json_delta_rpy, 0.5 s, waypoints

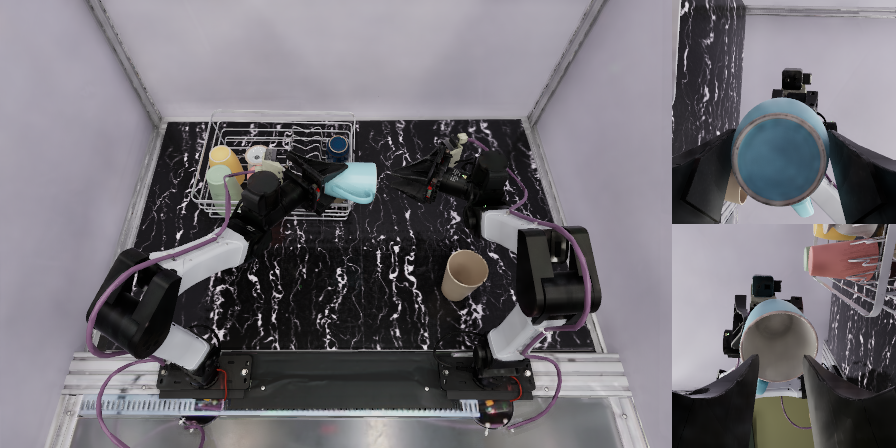R 366 -115 229, 44 90 -3, -1 -4 -100, 38. L 357 17 235, 74 -65 -13, 8 -11 99, 75. Camera -174 12 952, 50 1 -86, 0 -100 -1

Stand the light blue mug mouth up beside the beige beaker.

{"right": {"position": {"x": -2.5, "y": 1.5, "z": -0.2}, "rotation": {"roll": 1.5, "pitch": 0.0, "yaw": 1.0}}, "left": {"position": {"x": 0.8, "y": -2.0, "z": 28.6}, "rotation": {"roll": -5.5, "pitch": -4.0, "yaw": 0.7}, "grip": 0.40}}
